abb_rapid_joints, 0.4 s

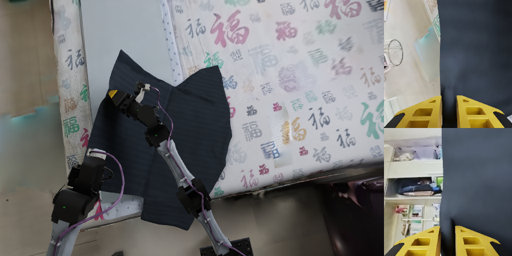R joints 19 154 140 17 -25 94, 669 26 272, 71 70 5, 0 7 -100, 9. L joints -29 113 127 -82 -32 9, 416 147 302, 53 31 -79, -37 -76 -54, 9. Camera 285 -187 1200, 21 -5 -98, -20 -98 1
T_ROB_R: MoveAbsJ [18.9,153.8,140.1,16.8,-25.4,93.9], vmax, fine, tool0;
T_ROB_R: g_MoveTo 8.7;
T_ROB_L: MoveAbsJ [-29.1,113.2,126.8,-81.7,-31.6,9.0], vmax, fine, tool0;
T_ROB_L: g_MoveTo 8.6;

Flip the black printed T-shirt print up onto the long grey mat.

T_ROB_R: MoveAbsJ [20.4,146.1,135.3,17.7,-12.3,94.8], vmax, fine, tool0;
T_ROB_R: g_MoveTo 0.3;
T_ROB_L: MoveAbsJ [-23.0,111.3,132.1,-75.8,-28.7,31.0], vmax, fine, tool0;
T_ROB_L: g_MoveTo 0.0;
